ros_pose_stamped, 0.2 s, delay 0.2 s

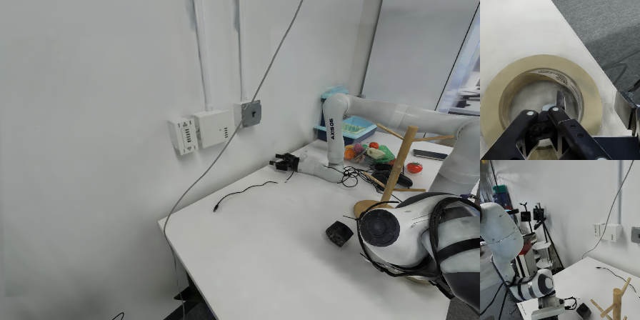R 387 -109 22, -33 -63 -70, -89 46 0, 55. Camera 452 456 553, 70 -54 -48, -63 -78 -5
pose: {position: {x: 0.3870, y: -0.1091, z: 0.0219}, orientation: {x: 0.480, y: -0.788, z: 0.201, w: 0.330}}
gripper: {position: 0.0553}

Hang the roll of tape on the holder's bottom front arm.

pose: {position: {x: 0.3883, y: -0.1109, z: 0.0185}, orientation: {x: 0.477, y: -0.792, z: 0.195, w: 0.328}}
gripper: {position: 0.0025}
